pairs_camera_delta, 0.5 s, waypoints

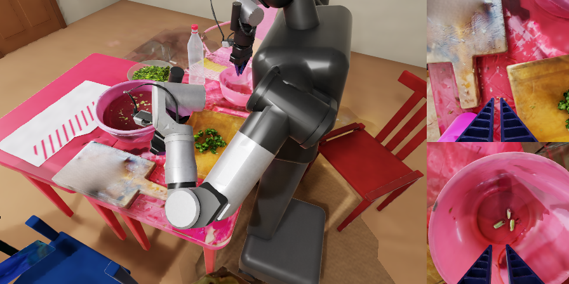R 122 -323 1154, -10 60 80, 69 -54 48, 19. L -165 35 815, -32 49 81, 47 -67 58, 10. Camera 793, 1 -66 -75

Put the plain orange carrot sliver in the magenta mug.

R: position x=-2 y=-7 z=-11 rotation rx=-0.3 ry=-0.4 rz=-0.3 grip=+1 | L: position x=+84 y=-57 z=+102 rotation rx=-7.5 ry=+4.8 rz=-16.5 grip=-2
